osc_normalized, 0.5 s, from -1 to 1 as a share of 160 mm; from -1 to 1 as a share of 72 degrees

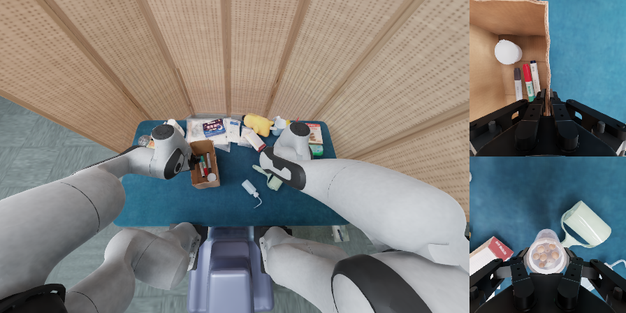R 419 -223 141, 0 0 -100, -100 -7 0, 52. L 365 225 160, -2 -1 -100, -22 98 0, 4. Camera 149 -6 874, 36 0 -93, 4 -100 1

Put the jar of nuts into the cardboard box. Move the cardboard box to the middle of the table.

[-0.042, 0.207, 0.192, -0.002, 0.001, -0.036, 0.73, 0.109, -0.352, -0.115, -0.004, 0.000, -0.279, 0.99]
